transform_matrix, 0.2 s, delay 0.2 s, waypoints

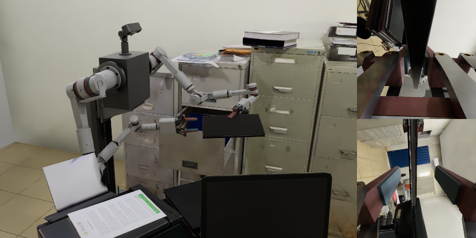R 433 -65 385, 96 28 9, -5 -14 99, 56. L 593 51 398, -26 -95 -15, -3 -15 99, 16. Camera 902 -1615 1007, -32 88 -34, 94 34 0
right matrix: -0.292 -0.048 0.955 0.433 0.949 -0.141 0.283 -0.065 0.121 0.989 0.087 0.385; gripper: 0.056
left matrix: 0.964 -0.027 -0.264 0.593 -0.265 -0.152 -0.952 0.051 -0.014 0.988 -0.154 0.398; gripper: 0.016

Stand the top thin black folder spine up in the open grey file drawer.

right matrix: -0.293 -0.058 0.954 0.433 0.948 -0.145 0.282 -0.065 0.122 0.988 0.098 0.385
left matrix: 0.964 -0.037 -0.262 0.591 -0.265 -0.142 -0.954 0.065 -0.002 0.989 -0.147 0.410; gripper: 0.000
